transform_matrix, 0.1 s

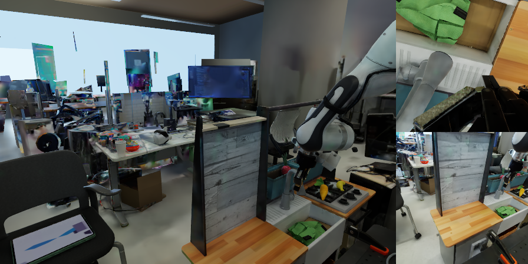R 592 -197 183, 16 2 -99, -32 95 -3, 0. Camera 115 603 636, 81 -53 -25, -54 -84 0
matrix: -0.935 -0.317 0.160 0.592 -0.318 0.948 0.020 -0.197 -0.158 -0.032 -0.987 0.183; gripper: 0.000

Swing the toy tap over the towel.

matrix: -0.962 -0.215 0.170 0.615 -0.219 0.976 -0.004 -0.211 -0.165 -0.041 -0.985 0.186
